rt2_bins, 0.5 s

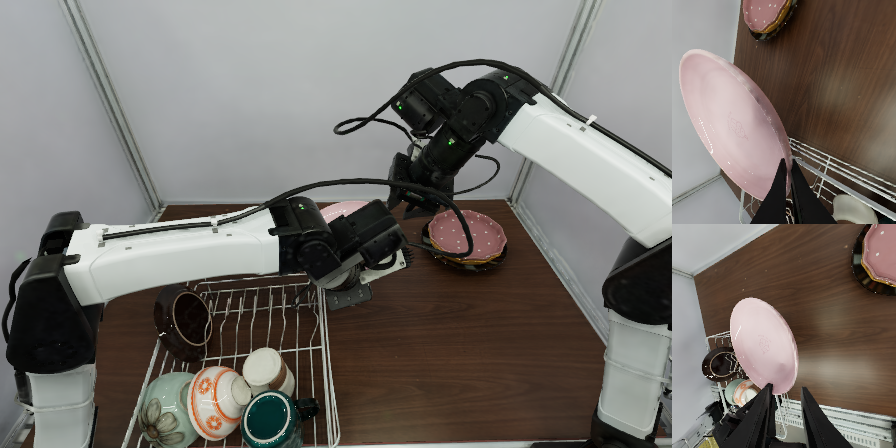R 305 -98 300, 32 32 -89, -13 -92 -38, 30. L 238 -14 204, 60 -18 -78, -80 -24 -55, 4. Camera -170 11 657, 77 0 -63, -1 -100 -1

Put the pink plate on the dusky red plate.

0 128 128 129 128 128 127 168 128 128 128 128 128 127 255
